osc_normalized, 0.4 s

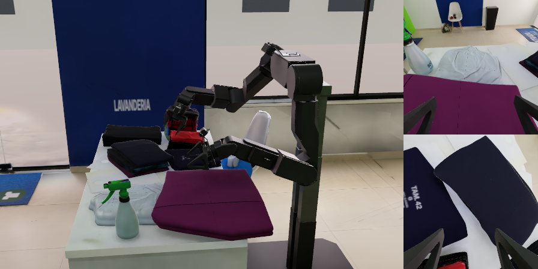R 510 -227 140, 45 45 -77, 89 -28 36, 65. L 446 229 176, 94 -1 -34, -1 -100 0, 99. Camera 552 1788 853, -9 -94 -34, -100 10 0

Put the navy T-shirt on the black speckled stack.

[0.072, -0.015, -0.041, -0.228, 0.105, 0.375, -0.10, 0.000, 0.000, 0.000, 0.000, 0.000, 0.000, -0.98]
